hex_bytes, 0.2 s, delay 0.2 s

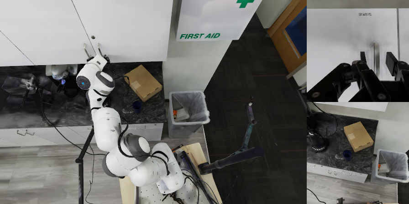R -328 798 719, 0 47 89, -100 0 0, 37. Camera 1356, 0 90 44, 100 0 0

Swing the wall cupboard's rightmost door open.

80D7F57E87F97F8800FFF
